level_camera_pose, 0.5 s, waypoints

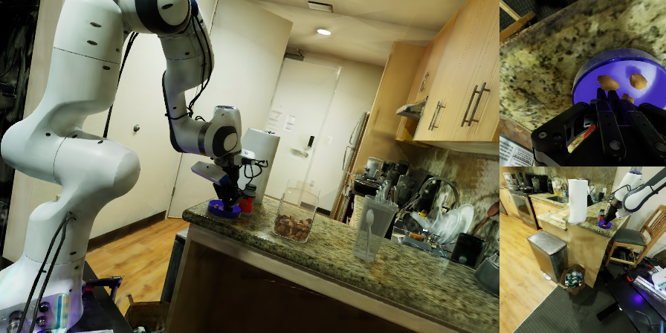R 15 334 1063, 25 94 24, -72 1 70, 9. Camera 351, 4 16 99, 97 -26 0
R504583516525594524428501570009

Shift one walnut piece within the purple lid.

R500582513524594525429499571009
